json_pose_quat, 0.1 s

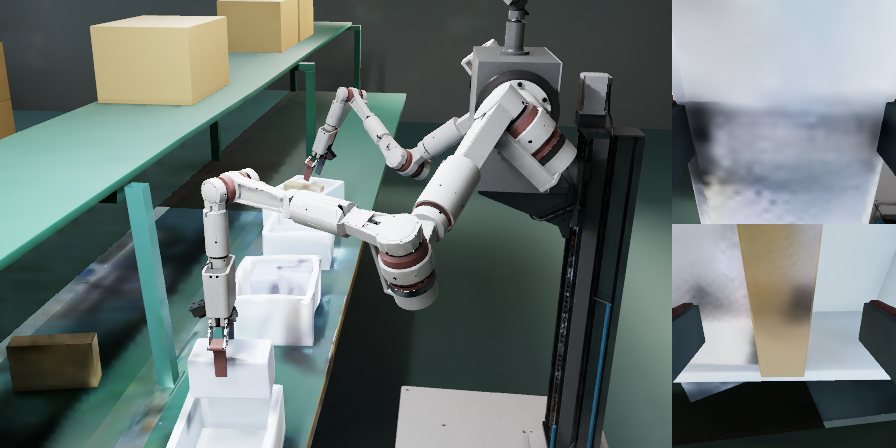R 632 -741 152, 35 -11 -93, 29 96 -1, 77. L 563 562 192, -1 0 -100, 10 -99 0, 67. Base. Camera 210 1669 872, 13 -93 -34, -99 -14 0
{"right": {"position": [0.632, -0.741, 0.152], "rotation": [0.184, 0.145, 0.972, -0.032], "gripper": 0.077}, "left": {"position": [0.563, 0.562, 0.192], "rotation": [0.002, -0.999, -0.050, 0.004], "gripper": 0.067}, "base": [0.000, 0.000, 0.000]}

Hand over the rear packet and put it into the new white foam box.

{"right": {"position": [0.632, -0.741, 0.153], "gripper": 0.078}, "left": {"position": [0.563, 0.563, 0.197], "gripper": 0.026}}
